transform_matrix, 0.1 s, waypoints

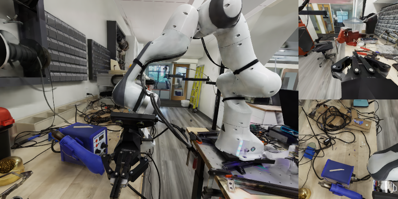R 481 357 116, 3 97 -26, 100 -3 -1, 4. Camera 417 566 361, 2 -98 -19, -100 -3 5
matrix: 0.014 0.999 0.032 0.481 0.258 -0.035 0.965 0.357 0.966 -0.006 -0.258 0.116; gripper: 0.004

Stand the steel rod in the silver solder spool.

matrix: 0.012 0.999 0.037 0.480 0.263 -0.039 0.964 0.355 0.965 -0.002 -0.263 0.116; gripper: 0.000
